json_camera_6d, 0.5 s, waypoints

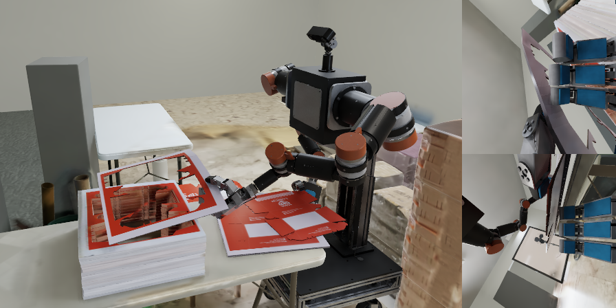R 337 190 1984, 1 -31 -95, -26 -92 30, 36, tips -99 -65 136, -100 -112 136, -73 -128 132, -48 -145 130. L -94 99 1493, -64 -74 19, -59 64 49, 0, tips -101 72 131, -80 84 109, -49 88 91, -24 102 79. Camera 867, 0 -94 -34
{"right": {"position": [0.337, 0.190, 1.984], "rotation": [0.964, -0.250, 0.087, -0.265, -0.917, 0.300], "gripper": 0.036, "thumb": [-0.099, -0.065, 0.136], "index": [-0.100, -0.112, 0.136], "middle": [-0.073, -0.128, 0.132], "ring": [-0.048, -0.145, 0.130]}, "left": {"position": [-0.094, 0.099, 1.493], "rotation": [0.487, -0.203, 0.850, -0.591, 0.640, 0.491], "gripper": 0.000, "thumb": [-0.101, 0.072, 0.131], "index": [-0.080, 0.084, 0.109], "middle": [-0.049, 0.088, 0.091], "ring": [-0.024, 0.102, 0.079]}}

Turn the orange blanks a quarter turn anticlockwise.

{"right": {"position": [0.336, 0.190, 1.981], "rotation": [0.965, -0.248, 0.086, -0.263, -0.916, 0.302], "gripper": 0.037, "thumb": [-0.099, -0.065, 0.136], "index": [-0.099, -0.111, 0.135], "middle": [-0.073, -0.127, 0.132], "ring": [-0.047, -0.144, 0.129]}, "left": {"position": [-0.094, 0.181, 1.517], "rotation": [0.486, -0.372, 0.791, -0.415, 0.698, 0.584], "gripper": 0.000, "thumb": [-0.099, 0.070, 0.133], "index": [-0.079, 0.082, 0.107], "middle": [-0.049, 0.089, 0.091], "ring": [-0.024, 0.102, 0.079]}}
